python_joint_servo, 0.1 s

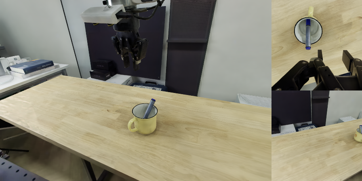R joints -13 1 -6 -141 3 149 2, 478 -166 254, 11 0 -99, 40 91 5, 42. Camera 81 -334 393, 81 33 -48, 34 -94 -6
arm.servo_j([-0.233, 0.018, -0.112, -2.462, 0.060, 2.597, 0.027])
arm.gripper.move(0.042)

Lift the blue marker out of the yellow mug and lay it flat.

arm.servo_j([-0.286, 0.270, -0.141, -2.305, 0.067, 2.673, -0.040])
